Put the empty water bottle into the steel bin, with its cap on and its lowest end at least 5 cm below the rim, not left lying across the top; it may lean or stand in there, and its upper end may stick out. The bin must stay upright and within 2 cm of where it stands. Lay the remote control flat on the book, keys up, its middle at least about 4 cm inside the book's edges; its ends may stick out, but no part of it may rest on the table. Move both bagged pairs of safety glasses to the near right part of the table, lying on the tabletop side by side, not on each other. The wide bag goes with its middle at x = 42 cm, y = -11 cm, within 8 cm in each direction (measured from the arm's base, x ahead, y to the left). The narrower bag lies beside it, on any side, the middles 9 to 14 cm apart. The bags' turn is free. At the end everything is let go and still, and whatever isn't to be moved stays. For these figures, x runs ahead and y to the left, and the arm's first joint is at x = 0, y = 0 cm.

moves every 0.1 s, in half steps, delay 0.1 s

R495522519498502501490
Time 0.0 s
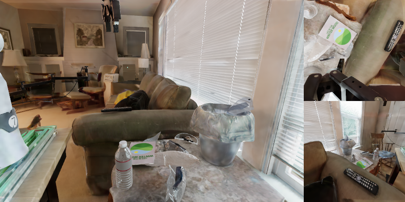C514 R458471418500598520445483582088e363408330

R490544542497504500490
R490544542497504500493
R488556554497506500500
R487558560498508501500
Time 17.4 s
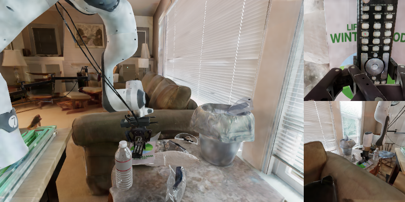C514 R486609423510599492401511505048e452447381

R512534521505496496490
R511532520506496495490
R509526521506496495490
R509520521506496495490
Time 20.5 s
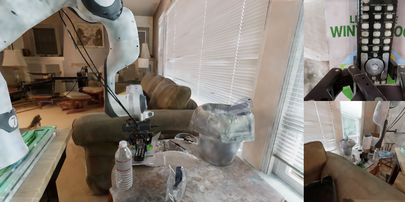C514 R488614426512599495401513503048e453452384

hold
hold
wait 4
R498502501500500500517
R498502501500500500517
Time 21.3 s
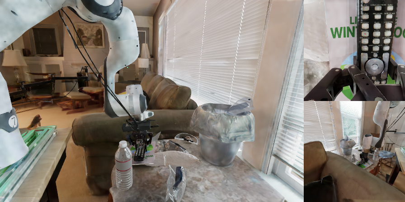C514 R488614426512599494401512503048e453452383

R498502501500500500517
R498502501500500500511
hold
hold
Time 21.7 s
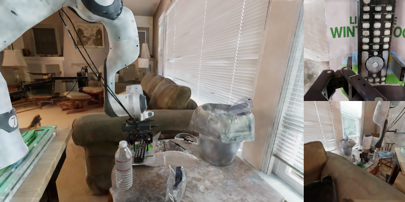C514 R488614426512599494401512503064e452451383

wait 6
R497468503
R491434505
R487390500
R484356490
R481338464500502503500
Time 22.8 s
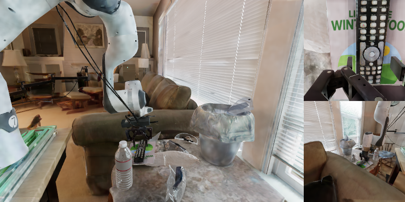C514 R487606429513599497401513503064e450446381

R479332443503502503500
R476342414508502506500
R475352391514504507500
R472366375518504506500
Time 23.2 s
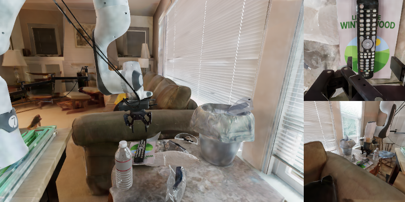C514 R485584424512599501401512505064e443429368

R473376370522506505500
R472400375521504503500
R474420384518504503500
R477434394516502500500
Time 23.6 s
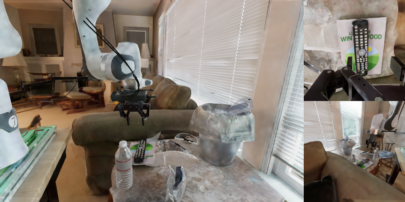C514 R482568408507599511401506510064e432415350

R487454425512500498500
R490462422512500495500
R492466418513502497500
R493466410516502497500
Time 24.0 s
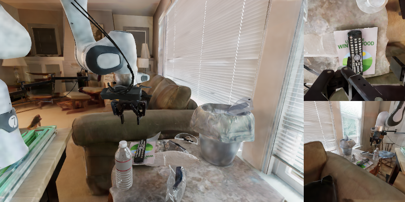C514 R478562396505598518401503512064e422410340

R502472423515502496500e452490420
R501474416516504497500e454498403
R502476421519504498500
R503478435520504496500
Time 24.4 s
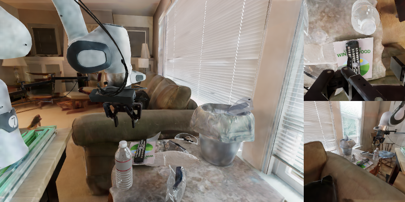C514 R475560383505598521401502513064e416408331

R507478452520502496500
R512476474517500496500
R516476482516498497500
R519478485513498497500
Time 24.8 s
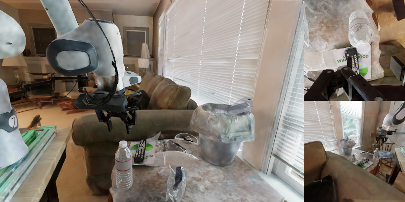C514 R472560373504596527401500516064e411409320

R519480485512498495500
R520482486511498494500
R520482486509498495500
R521482485509498495500
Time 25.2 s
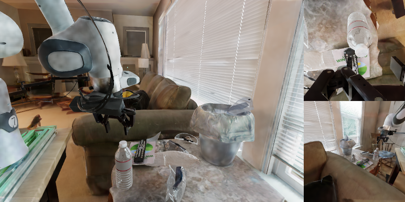C514 R471559370504595530401499517064e408410315

R523482484509498495500
R523482487507498496500
R525482492506498495500
R526482497506496495500e489512468
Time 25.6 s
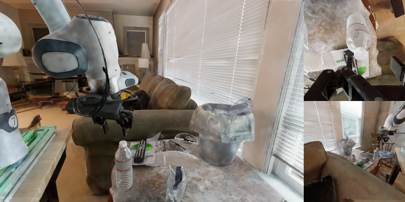C514 R470559368504595532402498517064e406411312

R526484500505496493500e490510472
R526484500503498495500
R526484497505500496500
R526486497
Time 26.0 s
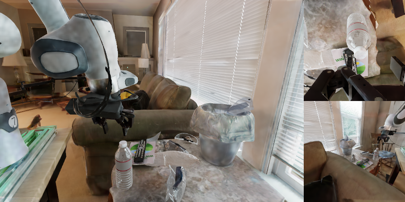C514 R471559368504594533401499515064e406411310

R522490498
R514494499
R506498501
hold
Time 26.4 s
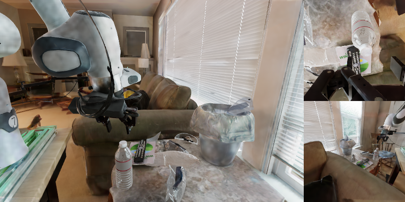C514 R474557368505594534401500516064e405412307

hold
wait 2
R499530511
R501554520
R505550522
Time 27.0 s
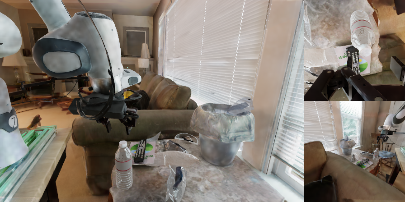C514 R473559369504594535401498516064e407413307

R511552520496500495500
R516546513495502494500
R516546507495502494500
R515538506495500494500
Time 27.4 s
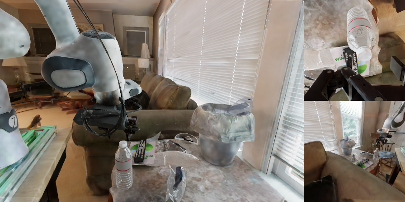C514 R472567373503593536401497516064e420416310

R514532504495500494500
R513524503498500494500
R510520502
R508520504
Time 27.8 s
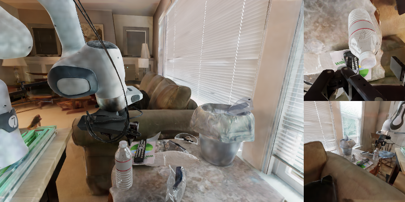C514 R473572374503594534401498516064e428418315

R507520505
R506520508
R505516506
R505510503
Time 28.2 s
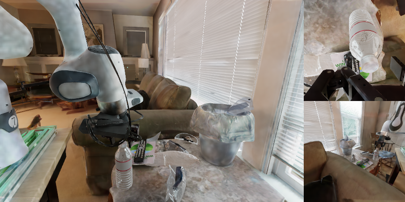C514 R474575375504594534401498516064e432419317

R506506501
R504504499
R504502499
R504502499
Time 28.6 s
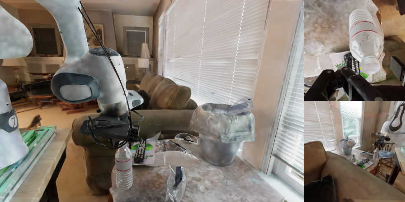C514 R474576375504594534401498516064e433420317

hold
hold
hold
R494500499
